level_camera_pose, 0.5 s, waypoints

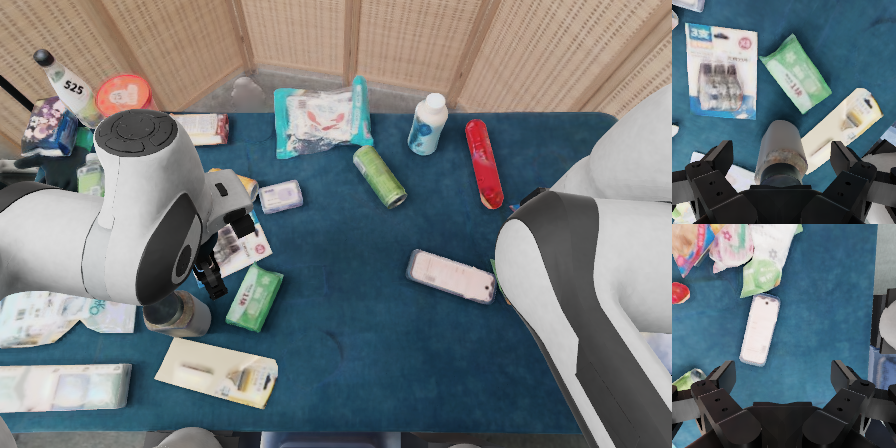R 261 547 166, 0 100 -2, -7 -2 -100, 85. L -210 631 185, -10 99 -10, 52 -3 -85, 85. Camera 839, 0 92 38, 100 0 0
R565637291500600498493498400085 L448658296490599490552497415085

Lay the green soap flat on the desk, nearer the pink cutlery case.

L459696294490597476593500464085
